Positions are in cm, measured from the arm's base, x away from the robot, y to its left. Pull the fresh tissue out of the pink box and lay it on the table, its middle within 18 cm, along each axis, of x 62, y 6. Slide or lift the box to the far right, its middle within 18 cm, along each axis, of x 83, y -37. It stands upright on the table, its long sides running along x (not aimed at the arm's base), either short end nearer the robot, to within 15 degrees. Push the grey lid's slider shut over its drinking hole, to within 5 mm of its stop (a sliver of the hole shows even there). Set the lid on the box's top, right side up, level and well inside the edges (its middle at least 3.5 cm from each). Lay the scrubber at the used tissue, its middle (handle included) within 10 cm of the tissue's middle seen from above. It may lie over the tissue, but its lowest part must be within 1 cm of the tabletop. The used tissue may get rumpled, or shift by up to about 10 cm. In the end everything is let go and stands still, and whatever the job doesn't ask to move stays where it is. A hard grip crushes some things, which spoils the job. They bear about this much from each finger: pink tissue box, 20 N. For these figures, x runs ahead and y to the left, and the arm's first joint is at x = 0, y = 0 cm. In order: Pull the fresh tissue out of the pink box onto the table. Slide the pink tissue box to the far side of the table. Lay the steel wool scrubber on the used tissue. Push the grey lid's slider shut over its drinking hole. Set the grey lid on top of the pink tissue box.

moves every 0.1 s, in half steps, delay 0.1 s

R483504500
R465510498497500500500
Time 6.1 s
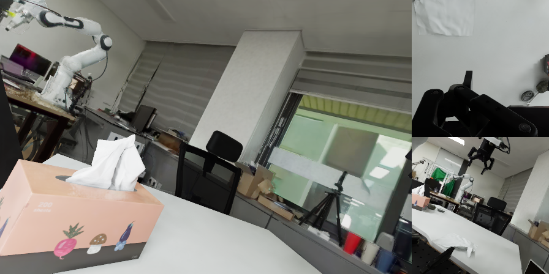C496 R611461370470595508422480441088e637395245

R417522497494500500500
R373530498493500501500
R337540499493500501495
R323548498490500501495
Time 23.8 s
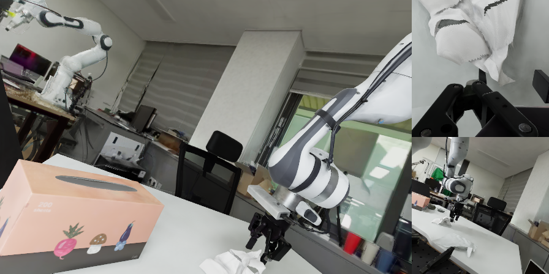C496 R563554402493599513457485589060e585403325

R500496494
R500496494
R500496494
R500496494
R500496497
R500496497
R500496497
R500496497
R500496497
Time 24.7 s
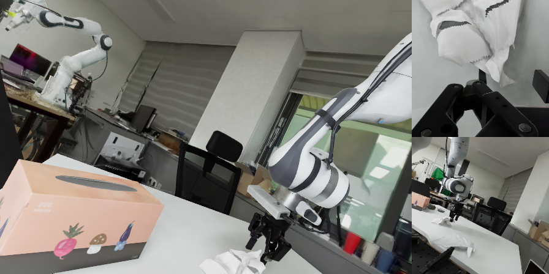C496 R563554402493599512457486589060e586403325

hold
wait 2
R503500497
hold
hold
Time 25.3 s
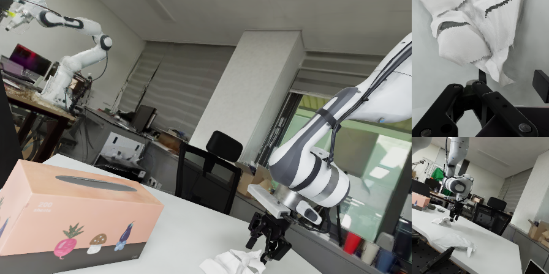C496 R563554402492599512457486589060e586403324

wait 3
R510486504
R520472509
R521432507
R518396505
R479382478500496497500
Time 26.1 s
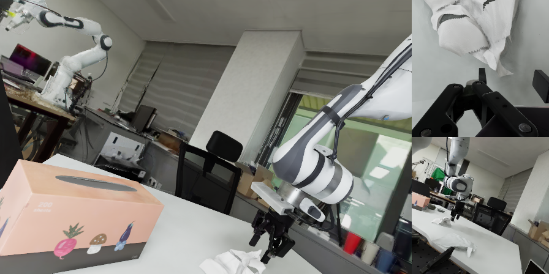C496 R565550403492599512458486589060e587400322

R443382452500494494500
R401400421500492492500
R377420402502490490500
R367438394503488489500
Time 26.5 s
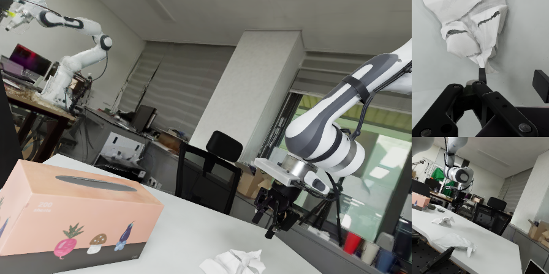C496 R556533398493599512453486587060e591393310

R367448397504488487500
R369460402506488486500
R370468406506490486500
R364480409506488486504
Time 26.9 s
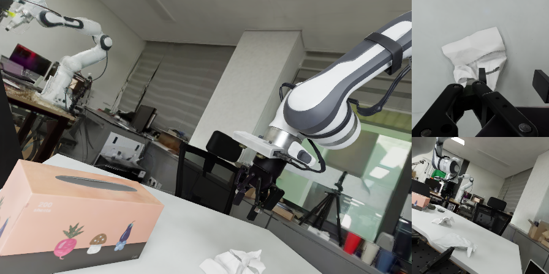C496 R535525381497599512445488583060e592389300

R359488411506488486505
R353496417506488486506
R349504418507488485500
R344512422509488483500
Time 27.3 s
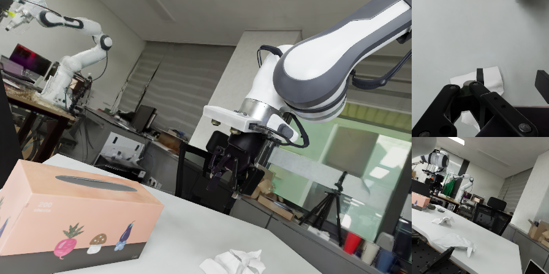C496 R515522363501599512438491578066e589389295

R340520424509488483500
R336522425510486485505
R334524426510486485505
R332524426510486485507
